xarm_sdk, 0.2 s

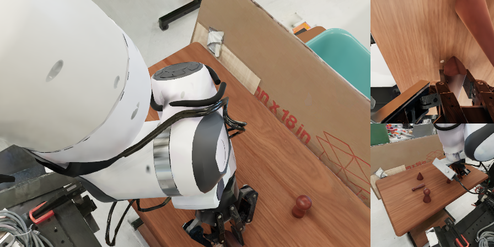R 520 -98 19, -1 -47 -88, 100 -1 -1, 27. Camera 326 -242 769, 30 44 -85, 83 -56 0
arm.set_servo_cartesian([519.8, -98.0, 19.3, -179.5, 28.3, 89.6])
arm.set_gripper_position(257)

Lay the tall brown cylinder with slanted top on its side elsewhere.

arm.set_servo_cartesian([535.9, -102.4, 20.2, -179.9, 29.9, 90.3])
arm.set_gripper_position(0)
